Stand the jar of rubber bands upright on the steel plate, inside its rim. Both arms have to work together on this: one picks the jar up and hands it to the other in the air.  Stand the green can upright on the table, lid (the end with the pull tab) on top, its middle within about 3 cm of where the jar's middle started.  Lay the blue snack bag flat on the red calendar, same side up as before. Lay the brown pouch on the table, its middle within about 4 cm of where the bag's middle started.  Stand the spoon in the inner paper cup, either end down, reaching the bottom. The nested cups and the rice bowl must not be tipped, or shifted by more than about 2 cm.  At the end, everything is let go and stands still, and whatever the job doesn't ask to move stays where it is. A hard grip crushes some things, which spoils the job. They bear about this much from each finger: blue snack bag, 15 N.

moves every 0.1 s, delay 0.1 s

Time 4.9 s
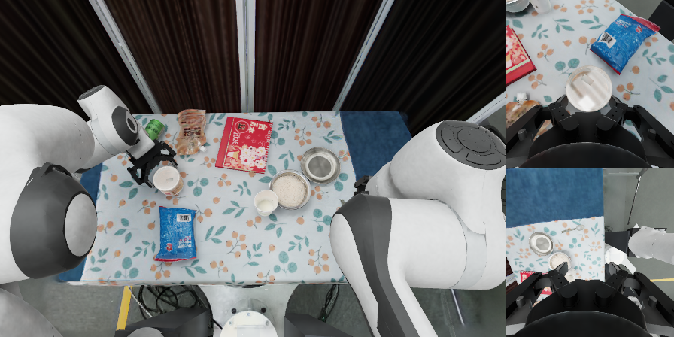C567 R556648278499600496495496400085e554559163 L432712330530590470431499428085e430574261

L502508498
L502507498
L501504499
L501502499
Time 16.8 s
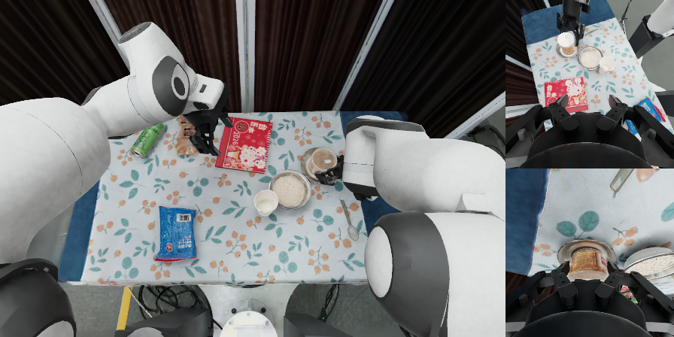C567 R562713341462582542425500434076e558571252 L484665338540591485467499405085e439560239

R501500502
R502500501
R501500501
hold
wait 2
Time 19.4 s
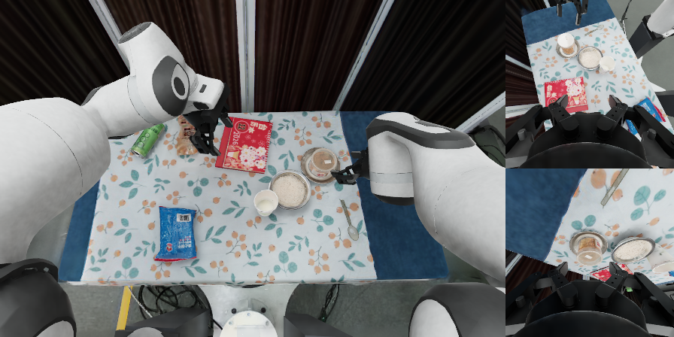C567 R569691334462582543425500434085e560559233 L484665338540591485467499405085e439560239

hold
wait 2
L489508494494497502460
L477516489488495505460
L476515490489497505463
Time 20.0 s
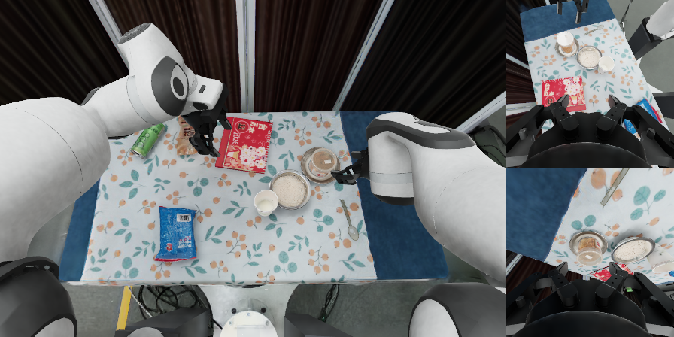C567 R569691334462582543425500434085e560559233 L482667337539590482470493405078e439560240

L477511492490496504472
L476511487487495505482
L476512488489497505491
L476512492489497505500
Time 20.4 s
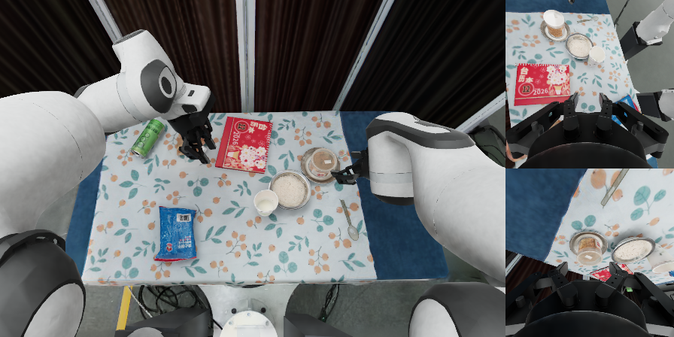C567 R569691335462582543425500434085e560559233 L471673332534589469477475406045e438562244

L477510488487495506500
L477509489489496504500
L476511492490496504500
L475511487487496505500
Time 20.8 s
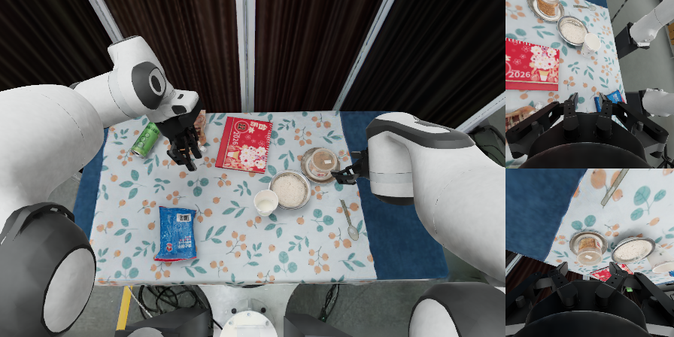C567 R569691335462582543425500434085e560559233 L462678328531585457485460410045e437566250

L478510489488497505500
L476511492489496504500
L475510488488496506500
L477509488489497504500
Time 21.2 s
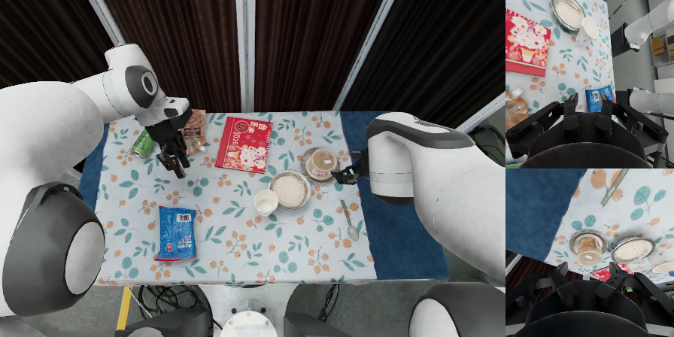C567 R569691335462582543425500434085e560559233 L452683323528578445494444417045e436570256

L477512491489496504500
L476512489487495505500
L479511491489497505500
L480514493490497504500
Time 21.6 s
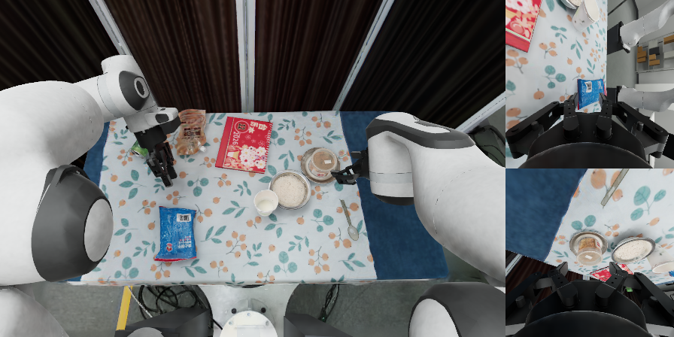C567 R569691335462582543425500434085e560559233 L442689318527570434503431428045e434576262

L484513492489496505500
L483515491489496504500
L489510497494498502500
L494505498495499502500
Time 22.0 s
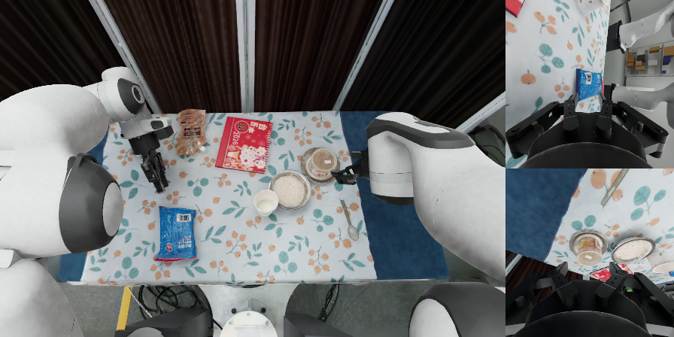C567 R569691335462582543425500434085e560559233 L436695315528561426510422439045e433583269

L495504498495499503500
L492510496494498502500
L492511497495498501500
L495505498496498501500
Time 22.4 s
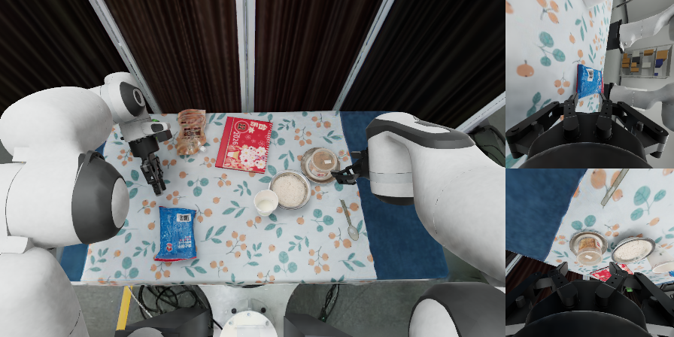C567 R569691335462582543425500434085e560559233 L433699314527557422514418445045e432587272

L497503499497499501500
L497504498497499501500
L496505498497499501500
L495504499497499501500
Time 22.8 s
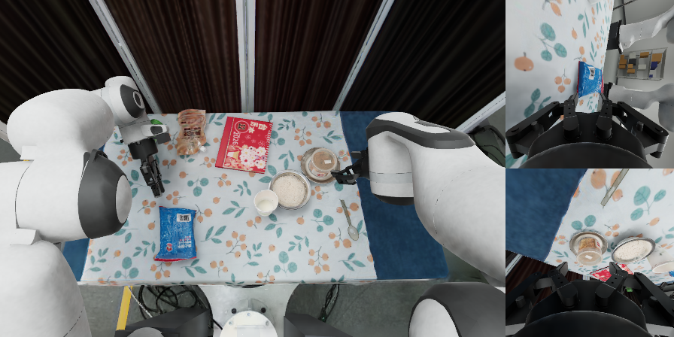C567 R569691335462582543425500434085e560559233 L432701313528554421516416448045e431590274

L497501500
hold
L500498499
L500498499
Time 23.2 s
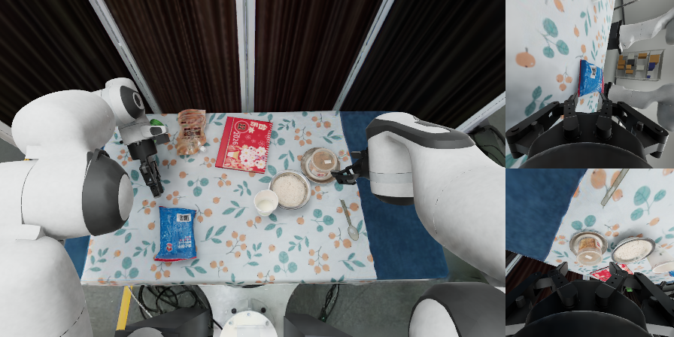C567 R569691335462582543425500434085e560559233 L431702313528553420517415450045e431592275

L500498499
hold
hold
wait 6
L501510497
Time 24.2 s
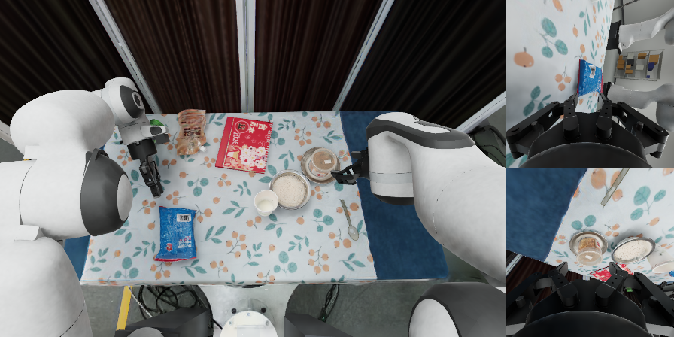C567 R569691335462582543425500434085e560559233 L431701313528553420517415450045e431592275

L502518495
L502517495
L502513497
L502509499
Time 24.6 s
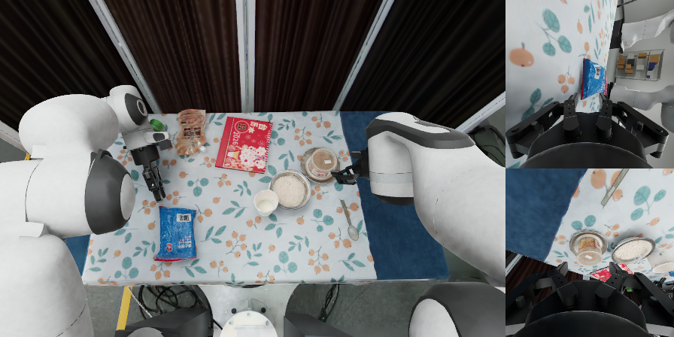C567 R569691335462582543425500434085e560559233 L431707311527552419517415450045e431594276

L502511498
L502511497
L501508499
L501507499
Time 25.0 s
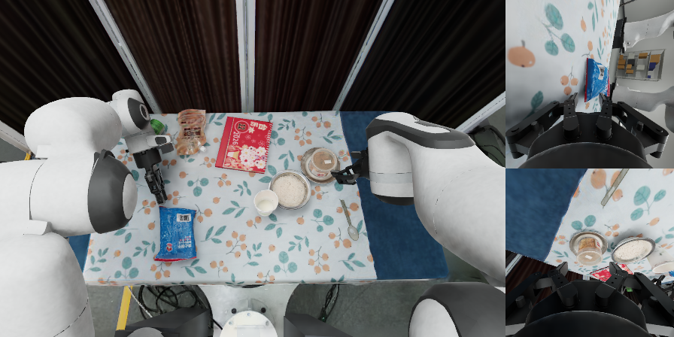C567 R569691335462582543425500434085e560559233 L432711310527552419517415450045e431595277

L501508499
L502509499
L501507500
L501504501
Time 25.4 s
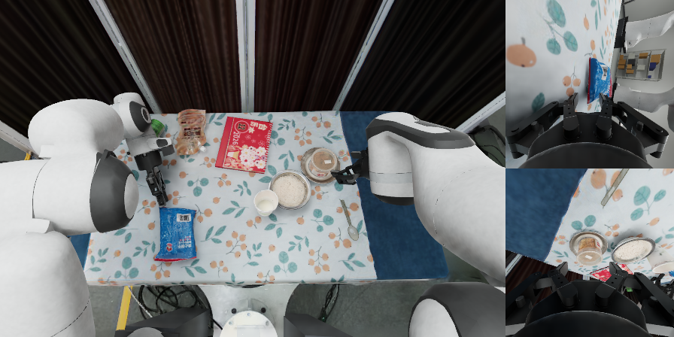C567 R569691335462582543425500434085e560559233 L432713309527553419517415450045e431596277

L501503501
L501503501
L501503501
L501503501
L501503501
L501503501
L501503501
L501503501
L501503501
L501503501
L501503501
L501503501
L501497501
L501492501
L503492495
L504495487
L505500482
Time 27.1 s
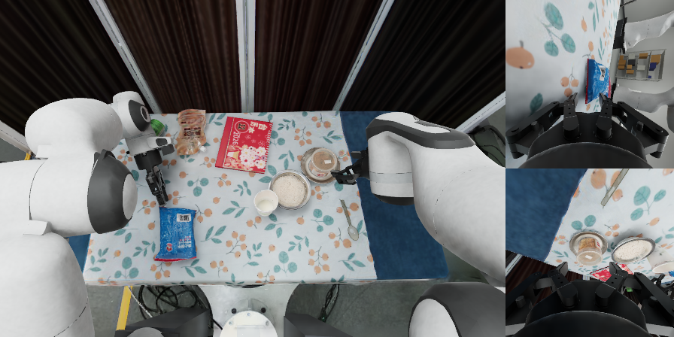C567 R569691335462582543425500434085e560559233 L433712308528553420517415450045e431594276

L505501484
L503498491
L502497493
L502499493
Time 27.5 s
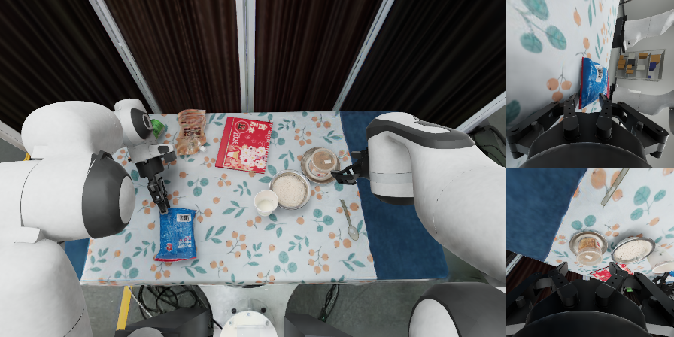C567 R569691335462582543425500434085e560559233 L435712303528553420517415450045e432591274

L503500491
L503499494
L502499495
L502500494
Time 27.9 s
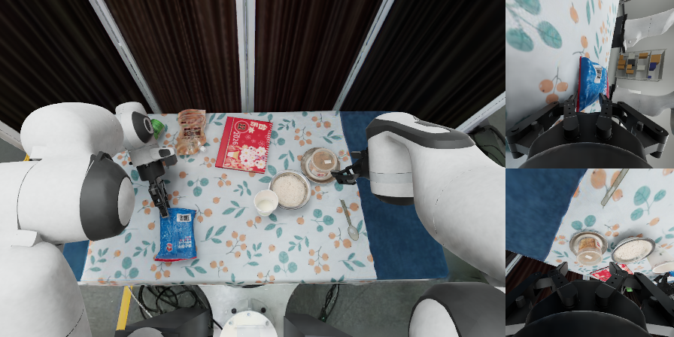C567 R569691335462582543425500434085e560559233 L435713300528553420517415450045e433590273

L502501492
L502499495
L501499498
hold
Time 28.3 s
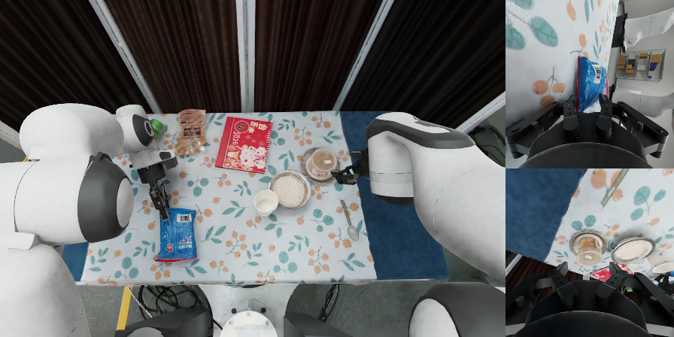C567 R569691335462582543425500434085e560559233 L436713298528553420517415450045e433589273

hold
L500496498500500500482
L501493497500500500482
L502487494500500500484
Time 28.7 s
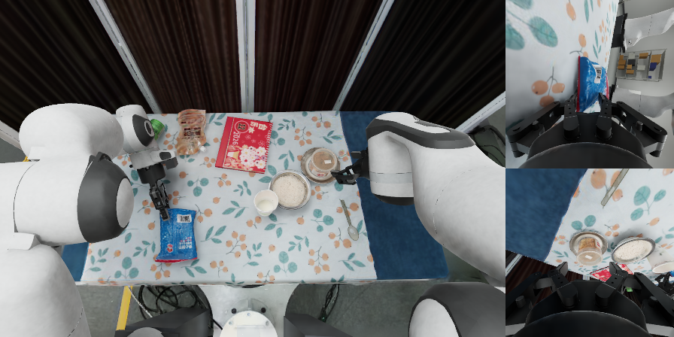C567 R569691335462582543425500434085e560559233 L436713298528553420517415450038e433588272

L502483493500500500494
L502481492
L501482492
L500489494
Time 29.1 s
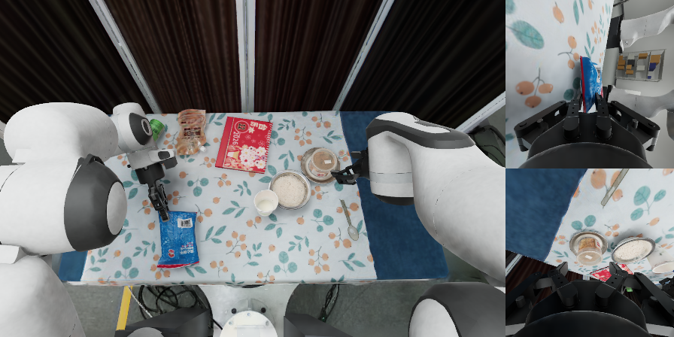C567 R569691335462582543425500434085e560559233 L437707296528553420517415450027e433584269

L499496497
hold
hold
L499498500
